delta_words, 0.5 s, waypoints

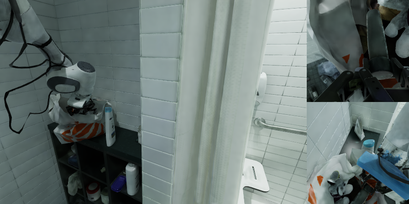R -404 344 752, -40 82 40, 71 0 70, 37. Camera 502, 0 33 94, 100 -1 0

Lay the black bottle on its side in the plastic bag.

R right 2 down 24 away 7 tipright 1 close 37
